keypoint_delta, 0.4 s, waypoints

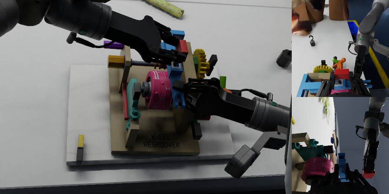R 167 571 430, -96 2 27, 0 -100 7, 12. L 153 508 469, 94 34 6, 8 -6 -99, 31. Camera 750, 16 81 57, 98 -19 0

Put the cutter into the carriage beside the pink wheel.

R500500500500488501500512499 L501509499496502528501498468
